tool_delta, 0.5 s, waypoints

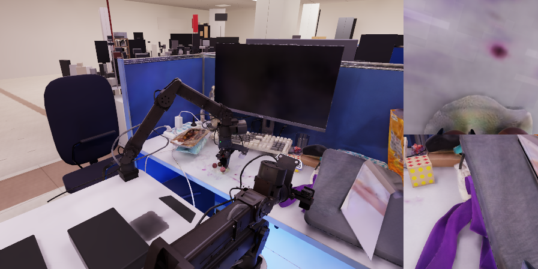R 275 416 586, 67 27 69, 72 0 -70, 88. L 109 534 900, 8 100 -6, -43 -2 -90, 17. Camera 554, 0 39 92, 100 0 0

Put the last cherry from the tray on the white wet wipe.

R500500500500500500500 L499498501501500500499
